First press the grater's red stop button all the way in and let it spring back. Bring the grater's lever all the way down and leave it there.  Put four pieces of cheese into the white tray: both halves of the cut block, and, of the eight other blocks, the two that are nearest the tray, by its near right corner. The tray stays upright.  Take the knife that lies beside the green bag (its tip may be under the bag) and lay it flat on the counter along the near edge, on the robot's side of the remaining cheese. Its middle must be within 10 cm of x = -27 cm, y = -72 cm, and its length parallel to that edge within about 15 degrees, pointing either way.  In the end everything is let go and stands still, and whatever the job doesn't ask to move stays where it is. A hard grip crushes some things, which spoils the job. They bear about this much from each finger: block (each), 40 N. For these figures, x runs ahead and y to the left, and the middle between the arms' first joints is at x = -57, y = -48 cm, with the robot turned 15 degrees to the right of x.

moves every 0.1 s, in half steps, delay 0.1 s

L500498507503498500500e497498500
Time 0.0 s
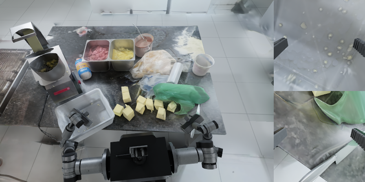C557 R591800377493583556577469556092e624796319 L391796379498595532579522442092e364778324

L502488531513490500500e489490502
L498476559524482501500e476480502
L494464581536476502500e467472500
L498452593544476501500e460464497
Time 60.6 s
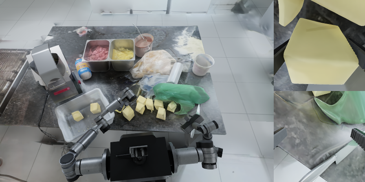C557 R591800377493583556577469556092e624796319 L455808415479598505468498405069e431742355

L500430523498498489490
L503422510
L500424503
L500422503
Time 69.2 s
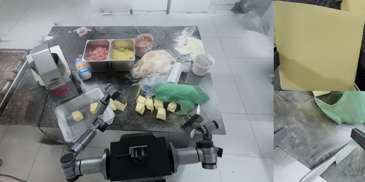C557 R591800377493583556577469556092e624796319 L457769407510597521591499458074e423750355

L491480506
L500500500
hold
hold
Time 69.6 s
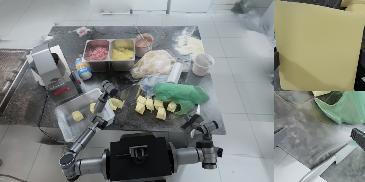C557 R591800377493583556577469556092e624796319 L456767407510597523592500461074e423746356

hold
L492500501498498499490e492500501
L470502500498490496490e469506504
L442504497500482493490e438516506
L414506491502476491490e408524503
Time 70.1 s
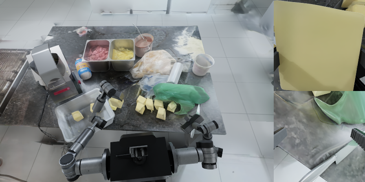C557 R591800377493583556577469556092e624796319 L450767407512596524594497467074e415747356

L394508478502470491490e387524498
L382512464501468496490e372524487
L376516449498470499490e365518476
L375518434499472502490e365512466
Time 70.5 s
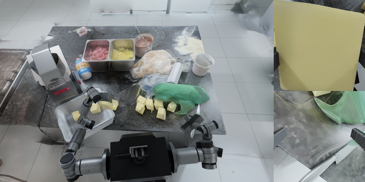C557 R591800377493583556577469556092e624796319 L427769400510596527599493490074e392751354

L380518423498474506490e372506457
L393518420497478508490e388498453
L409516424496482509490e406494455
L432514437496486509490e432492464
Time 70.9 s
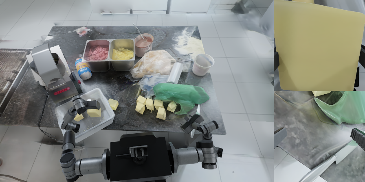C557 R591800377493583556577469556092e624796319 L405772384501597526600497507074e370752346

L460508460498492506490e460496477
L484504485e484498491
L497502498
hold
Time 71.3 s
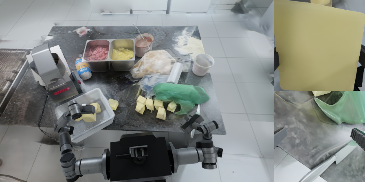C557 R591800377493583556577469556092e624796319 L400773378497597524600500510074e362751342

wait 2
L504508505500498500490e500502500
L517534518498492499490e498508496
L531566528497486498490e496516492
L535596536497482498490e494522488
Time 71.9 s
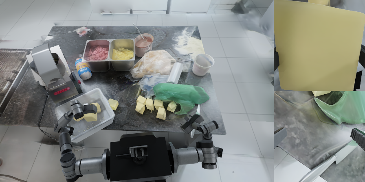C557 R591800377493583556577469556092e624796319 L403779382497597524599499515074e362753341

L536618539498482499490e492526484
L530626533502484501490e495526484
L523622522502488504490e496526485
L516600515502492504490e497520488
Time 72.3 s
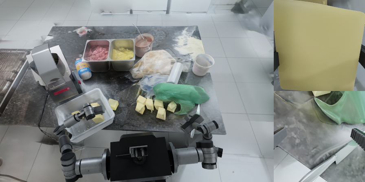C557 R591800377493583556577469556092e624796319 L410806389494597523596500527074e361757339

L511562506e499512492
L503524502e498506496
L498504499
hold
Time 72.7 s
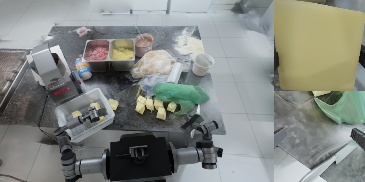C557 R591800377493583556577469556092e624796319 L411813390493597524596500528073e361759338

hold
hold
L500502500500500500519
L500500500500500500519
L500500500500500500515
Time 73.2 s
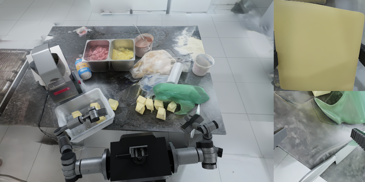C557 R591800377493583556577469556092e624796319 L411813390493597524596500529089e361759337

hold
hold
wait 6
L500472500
L500442500
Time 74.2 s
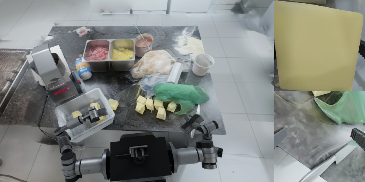C557 R591800377493583556577469556092e624796319 L411811389492597523596501529091e361759338

L499430502e521494518
L500432500e527500518
L504434501
L504434501
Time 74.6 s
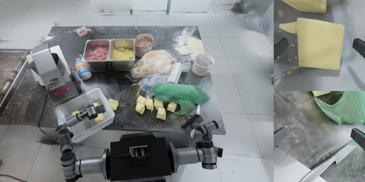C557 R591800377493583556577469556092e624796319 L411797390492597524596501529091e365755343

L522430507
L541428508
L565432514e581474548
L580438517e598478549
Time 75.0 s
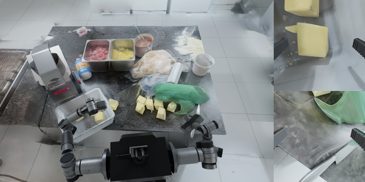C557 R591800377493583556577469556092e624796319 L421781392492597524596501529091e377746351

L587440518
L585438516
L585440516e600462527
L585440516e604464521
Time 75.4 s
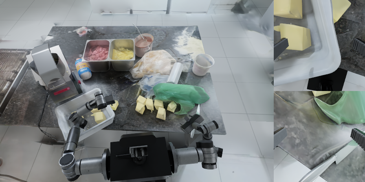C557 R591800377493583556577469556092e624796319 L438769396492597524596500529091e394740358

L551466508
L515488504
hold
hold
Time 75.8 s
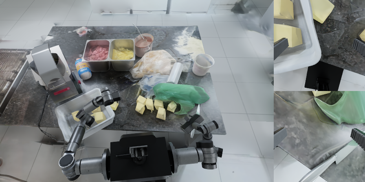C557 R591800377493583556577469556092e624796319 L443765396493597524596500529091e402737360

hold
L506504505500494500500e507502500
L520516520500482497500e524504501
L537530538501466496500e543506500
L548544549502454494500e560508497
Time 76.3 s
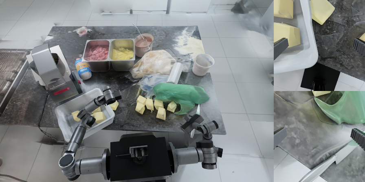C557 R591800377493583556577469556092e624796319 L447770402490597523588498547091e409738359

L550552553504448498500e569508494
L542554551506450502500e573506492
L532548544509456504500e564504491
L523538532509466504500e552502491
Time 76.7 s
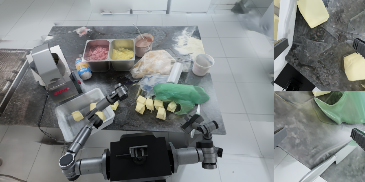C557 R591800377493583556577469556092e624796319 L455780412482596522569496572091e419739358

L514524518506480505500e532500494
L505510506503492502500e514500498
hold
hold
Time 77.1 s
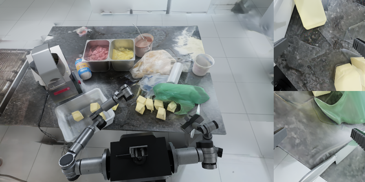C557 R591800377493583556577469556092e624796319 L456783414478595524562495578091e425739357

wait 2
L500506503498498499500e503498500
L498522513498490499500e511500498
L493542522499482502500e522502494
L488560526499476504500e529504492
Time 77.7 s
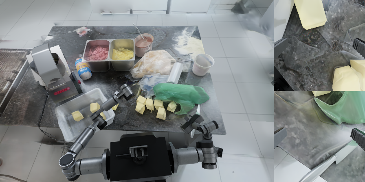C557 R591800377493583556577469556092e624796319 L455788417476595521556496582091e427739357

L481570526498474506500e533504490
L476574519498476506500e533504490
L474568511500480507500e528504489
L475556504498484509500e524502491
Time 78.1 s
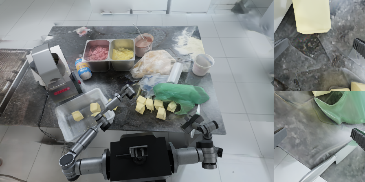C557 R591800377493583556577469556092e624796319 L449804421467593514540500592091e433740355

L486534499498492506500e518500493
L496512499e504502498
hold
hold
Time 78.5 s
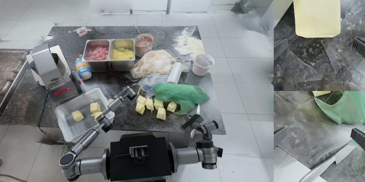C557 R591800377493583556577469556092e624796319 L448808421465593513538501593091e435741354

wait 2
L488530506502500504500e498512499
L465586514508502513500e494534495
L459596512506504515500e495540494
L476554505501502508500e502520494
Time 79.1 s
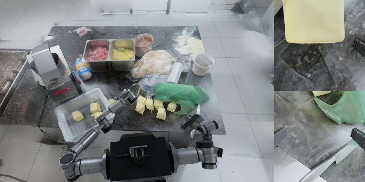C557 R591800377493583556577469556092e624796319 L443821422460590516538501592091e435744353

L494510501
hold
hold
hold
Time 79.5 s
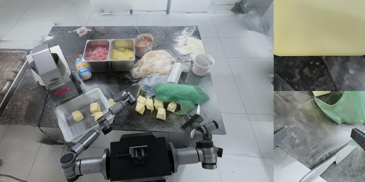C557 R591800377493583556577469556092e624796319 L442822423458589516538501592091e435746353

hold
hold
L498500499500500500460
L500500500500500500460
L500500500500500500460
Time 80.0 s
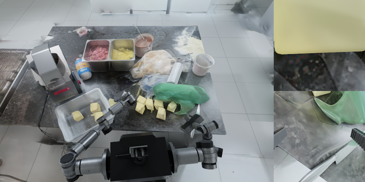C557 R591800377493583556577469556092e624796319 L443822422458589517539501592070e435746353

L500500500500500500460
L499500502500500500460
L500500500500500500460
L500500500500500500460
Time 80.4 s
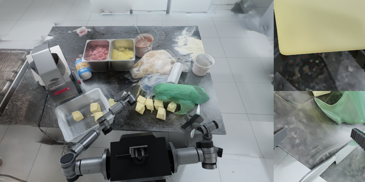C557 R591800377493583556577469556092e624796319 L443822422458589516539501592069e436746353

hold
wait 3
L507500500500504500490
L516500502500506500490
L522500504500512500490
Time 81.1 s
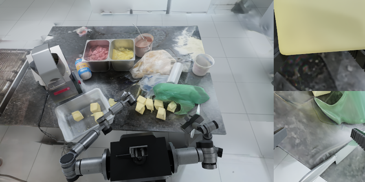C557 R591800377493583556577469556092e624796319 L443822423458589517540501592069e436746352

L524498505500516500490e500524493
L522500504500516500490e499528492
L514500501500510500490
L514500501500512500490
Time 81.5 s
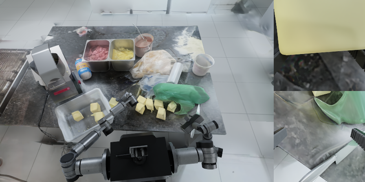C557 R591800377493583556577469556092e624796319 L449822424461589522551501586069e436749351

L516500502500514500490
L516500502500514500490
L515502504500512500490
L513500502500512500490
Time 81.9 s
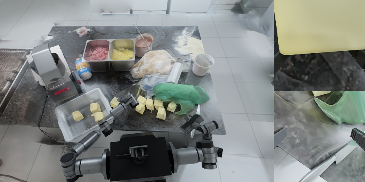C557 R591800377493583556577469556092e624796319 L452822424463589526559501581069e436752351

L513500502500512500490e502520491
L507500500500506500490e506516492
L507500500500506500490
L507500500500508500490
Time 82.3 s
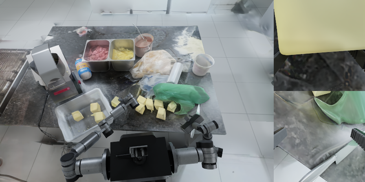C557 R591800377493583556577469556092e624796319 L453822425465589528563501577069e435754350

L509502502498508499490
L509500502500508500490
L507500500500508500490
L506500499500506500490
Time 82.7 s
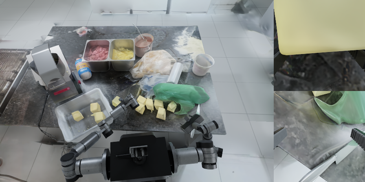C557 R591800377493583556577469556092e624796319 L455822425466589530567501574069e435755350

L504500501500506500490
L506500502
L506500502500504500490
L506500502500506500490e505512494
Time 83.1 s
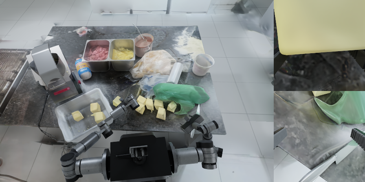C557 R591800377493583556577469556092e624796319 L456822425468589531570501572069e435757349

L506500499500506500490e503512492
L504500498
L504500501500504500490
L504500501500506500490
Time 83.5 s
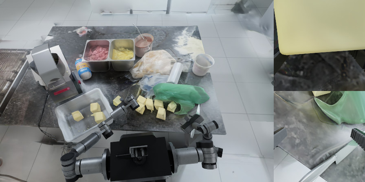C557 R591800377493583556577469556092e624796319 L456822425468589532572501570069e435758349

L504500501500506500490
L504500501500506500490
L504500501
hold
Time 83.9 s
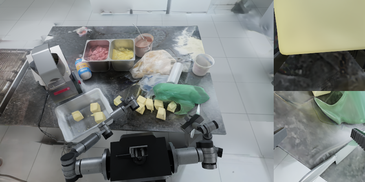C557 R591800377493583556577469556092e624796319 L457822425470589533574501567069e434759348

hold
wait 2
L500500500500502500523
L502500501500502500523
L500500500500500500519
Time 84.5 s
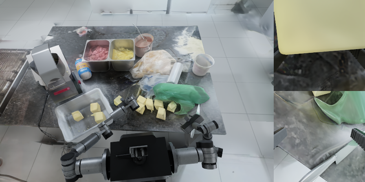C557 R591800377493583556577469556092e624796319 L458822426470589534575500566086e434759348

L500500500500500500506
hold
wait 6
L498500503498498499500e502490504
L490500513496496499500e502472511
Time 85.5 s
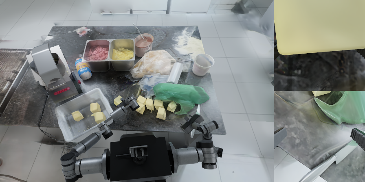C557 R591800377493583556577469556092e624796319 L457822426470590532574501567091e434756350

L479496524494492498500e503450520
L473490530496488495500e499442522
L471486528499488494500e497448518
L478488519498492496500e500462510
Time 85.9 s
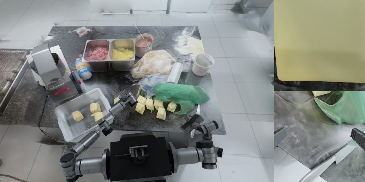C557 R591800377493583556577469556092e624796319 L453821431471591528570501571091e435749352

L490494507e502482504
hold
hold
hold
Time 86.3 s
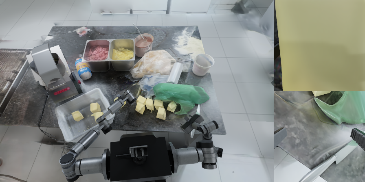C557 R591800377493583556577469556092e624796319 L450820432470592527568501573091e434745353

hold
R500500500500500500460 L500500500500500500460
R500500500500500500460 L500500500500500500460
R500500500500500500470 L500500500500500500460
R500500500500500500483 L500500500500500500460
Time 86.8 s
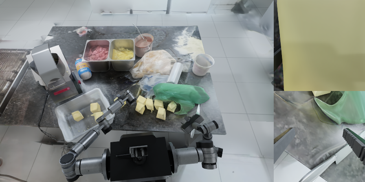C557 R591800377493583556577469556058e624796319 L450820432470592527569501573072e435745353

R500500500500500500494 L500500500500500500460
L502500501500500500460
L500500500500500500460
hold
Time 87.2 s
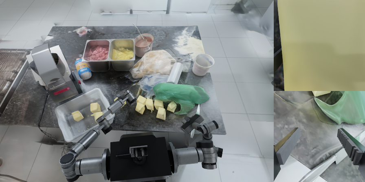C557 R591800377493583556577469556053e624796319 L451820432470592527569501573072e435745353

hold
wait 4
L500496500
L499492502
L499484502
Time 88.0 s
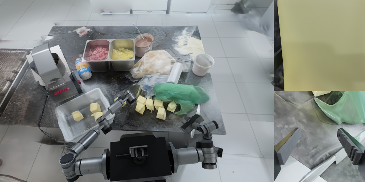C557 R591800377493583556577469556053e624796319 L451820432471592526569501573072e434745353

L499478502
L498454503
L495432504
L495424506
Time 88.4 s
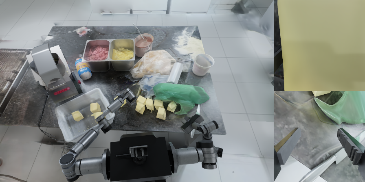C557 R591800377493583556577469556053e624796319 L451811432471592526569501572072e434742354

L494426505
L494424505e503468502
L494424505e506466502
L489420494
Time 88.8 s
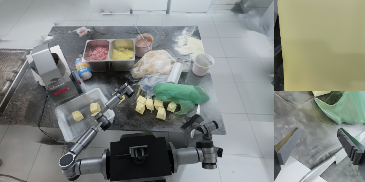C557 R591800377493583556577469556053e624796319 L449796433471592526568501573072e432736356

L489414482502504501490
L483410462
L476408449500506500490
L475410444500506500490
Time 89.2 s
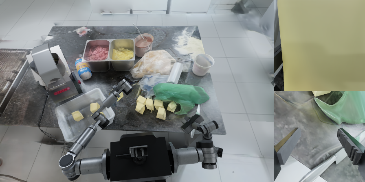C557 R591800377493583556577469556053e624796319 L447776425472592528572501570072e428734357

L474410441500506500490
L485448466e500502500
L495486494e510506497
hold
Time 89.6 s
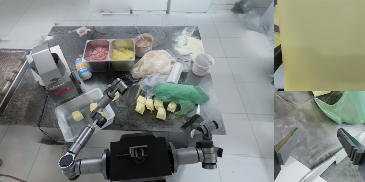C557 R591800377493583556577469556053e624796319 L443765418472592528573501568072e424734358

hold
hold
Le500504500
L499500502503506500490e500516497
L498502506506514499490e498532496
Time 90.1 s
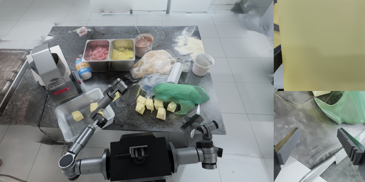C557 R591800377493583556577469556053e624796319 L443765419473592530574500567072e425737357

L492506507507516498490e499546492
L484508505508518496490e500558487
L470510500511516496490e500568483
L455512494512512497490e500576477
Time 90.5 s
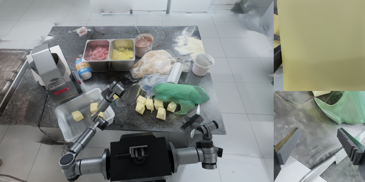C557 R591800377493583556577469556053e624796319 L439766420480590539583494556072e425748355

L436518485512508497490e502580471
L416526472511504496490e502582464
L398538456507496498490e503582460
L387548438504490498490e503580452
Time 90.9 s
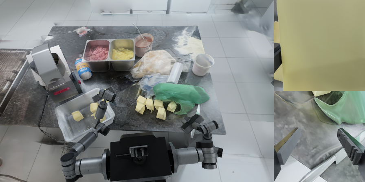C557 R591800377493583556577469556053e624796319 L422771414483587547585489552072e425764348

L381558418501486498490e504576448
L380566403497480500490e505570446
L388570389493478502490e505562446
L402566384490480500490e506554449
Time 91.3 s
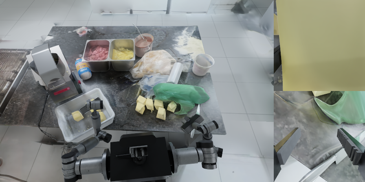C557 R591800377493583556577469556053e624796319 L397783394476587543578490562072e426778337

L418560386490480500490e504544455
L437550400490482500490e504536461
L458538423493488500490e503524470
L478522453496492499490e502514481
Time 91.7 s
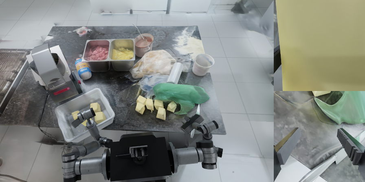C557 R591800377493583556577469556053e624796319 L383794373472590534570495572072e427786329

L492510481e500506493
L498502496
hold
hold
